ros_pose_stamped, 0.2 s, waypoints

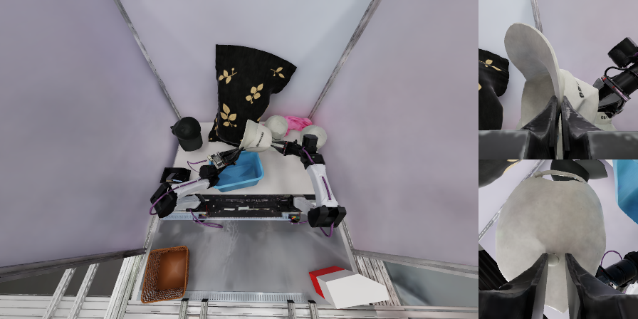R 290 -164 319, 61 69 -40, -70 23 -67, 18. L 214 28 397, 35 -66 66, -80 -58 -15, 3. Camera -166 17 955, 49 3 -87, 1 -100 -3
right_pose: {position: {x: 0.2904, y: -0.1640, z: 0.3194}, orientation: {x: -0.620, y: 0.560, z: 0.006, w: 0.549}}
right_gripper: {position: 0.0184}
left_pose: {position: {x: 0.2136, y: 0.0283, z: 0.3969}, orientation: {x: 0.331, y: -0.248, z: 0.825, w: 0.386}}
left_gripper: {position: 0.0030}

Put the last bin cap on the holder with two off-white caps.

right_pose: {position: {x: 0.2903, y: -0.1637, z: 0.3194}, orientation: {x: -0.620, y: 0.560, z: 0.006, w: 0.549}}
right_gripper: {position: 0.0000}
left_pose: {position: {x: 0.2134, y: 0.0281, z: 0.3968}, orientation: {x: 0.331, y: -0.248, z: 0.824, w: 0.387}}
left_gripper: {position: 0.0000}
